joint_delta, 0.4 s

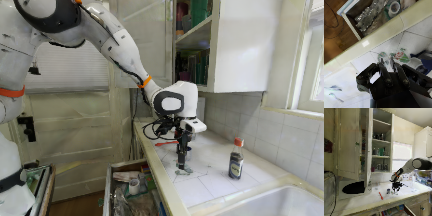R joints -15 26 -5 -113 2 138 27, 567 -208 44, -4 0 -100, 76 65 -3, 31. Camera 209 -572 390, 56 80 -20, 82 -57 0

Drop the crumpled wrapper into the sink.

R495508506498515526494469
